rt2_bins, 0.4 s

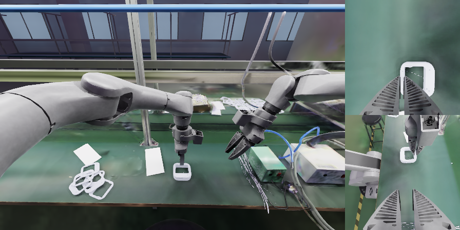R 336 -238 161, 0 41 -91, 100 0 0, 33. L 398 -29 32, 3 -2 -100, -100 1 -3, 8. Base. Camera -117 24 627, 86 0 -50, 0 -100 0

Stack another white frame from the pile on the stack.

0 128 128 128 128 128 128 185 128 128 128 128 128 128 213 128 128 128
